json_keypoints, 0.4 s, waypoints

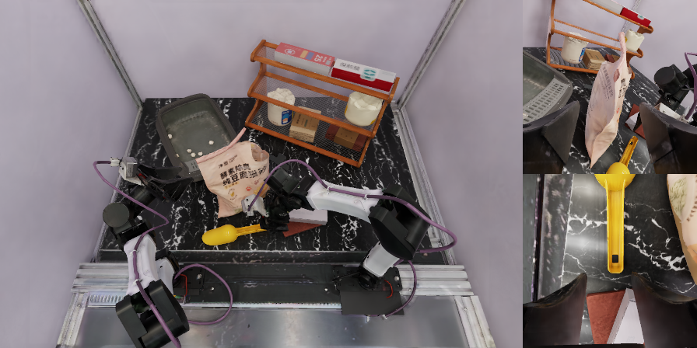R 162 1 57, -16 58 -80, 97 24 -2, 50. L 229 246 264, 73 -66 18, -67 -63 41, 74. Camera -174 4 948, 51 2 -86, 1 -100 -2
{"right": {"points": [181.3, -68.4, 153.0, 127.6, -6.9, 58.3, 196.1, 9.8, 56.6]}, "left": {"points": [141.9, 325.4, 243.1, 198.1, 216.6, 283.6, 260.8, 275.6, 245.1]}}

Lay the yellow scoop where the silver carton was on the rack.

{"right": {"points": [180.2, -55.6, 115.1, 127.9, 7.7, 20.9, 196.0, 23.0, 19.3]}, "left": {"points": [141.9, 325.4, 243.0, 198.0, 216.6, 283.5, 260.8, 275.7, 245.0]}}
